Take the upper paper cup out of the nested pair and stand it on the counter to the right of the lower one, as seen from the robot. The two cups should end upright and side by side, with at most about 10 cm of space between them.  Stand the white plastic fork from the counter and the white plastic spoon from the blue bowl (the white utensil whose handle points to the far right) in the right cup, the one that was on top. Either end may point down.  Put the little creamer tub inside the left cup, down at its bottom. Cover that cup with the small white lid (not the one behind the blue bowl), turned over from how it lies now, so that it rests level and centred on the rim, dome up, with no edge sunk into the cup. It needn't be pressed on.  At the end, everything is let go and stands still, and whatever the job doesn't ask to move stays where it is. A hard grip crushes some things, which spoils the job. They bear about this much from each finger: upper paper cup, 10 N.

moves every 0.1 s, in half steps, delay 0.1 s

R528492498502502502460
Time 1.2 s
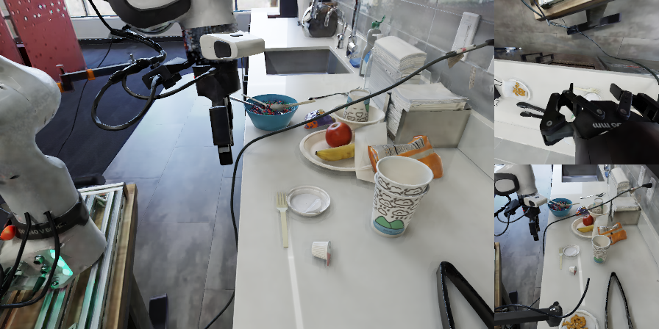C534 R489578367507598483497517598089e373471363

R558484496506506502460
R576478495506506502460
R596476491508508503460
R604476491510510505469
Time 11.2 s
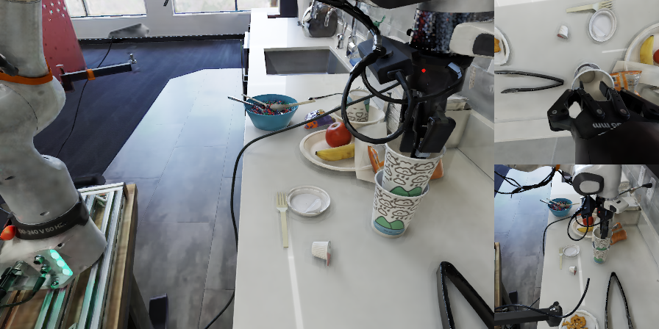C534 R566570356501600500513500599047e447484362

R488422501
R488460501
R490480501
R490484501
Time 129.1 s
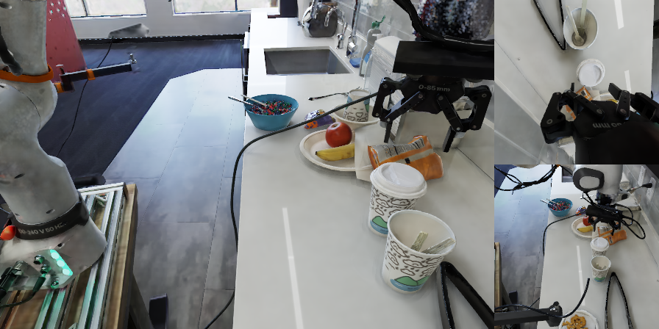C534 R567567358502600502409501542084e447484366

R487482489496502506500
R487504489494502506500
R487508489494502506500
R487508489494502506500
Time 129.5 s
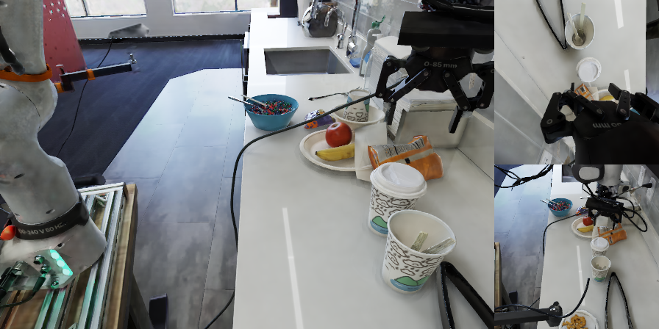C534 R567562358502600502409501542084e446483365

R489506491494504506500
R493504492496504504500
hold
hold
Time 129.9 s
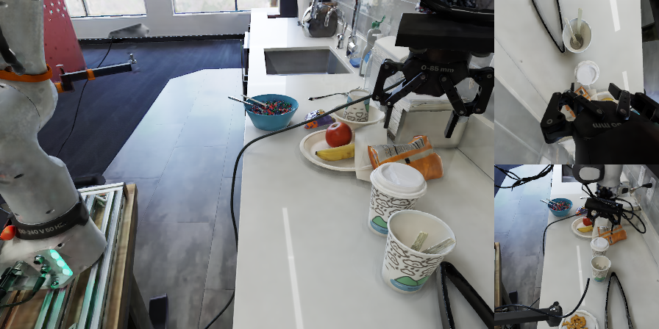C534 R565563357499600500409499542084e446483365

R502498500
R504496502
R504498502
hold
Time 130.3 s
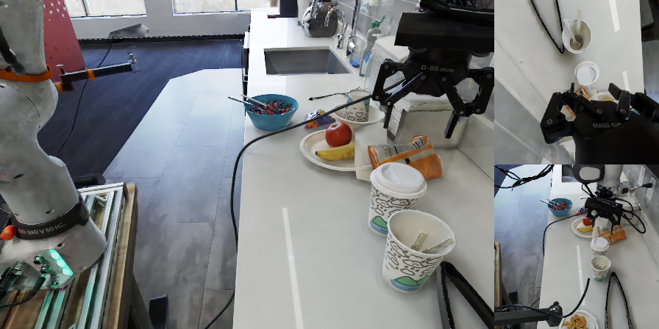C534 R565562357499600500410499543084e446483365

hold
hold
hold
hold
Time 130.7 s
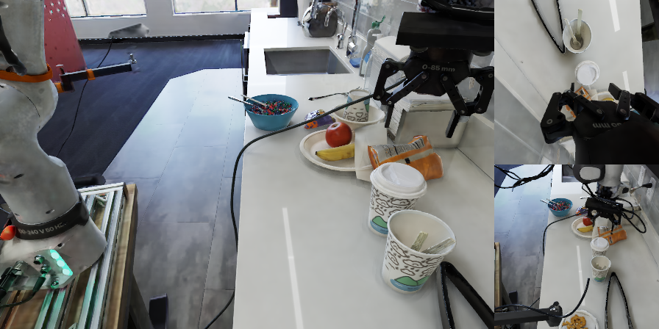C534 R565562357499600500410499543084e446483365

hold
hold
hold
hold
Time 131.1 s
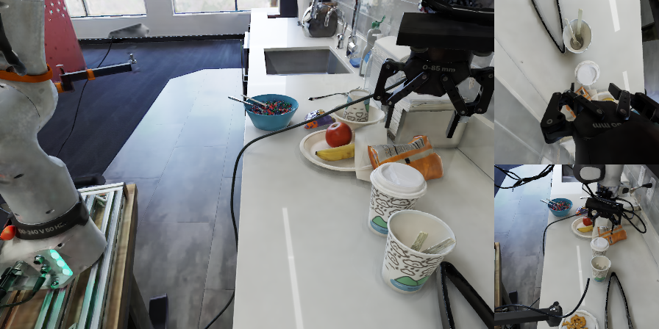C534 R565563357499600500410499543084e447483365

hold
hold
hold
hold
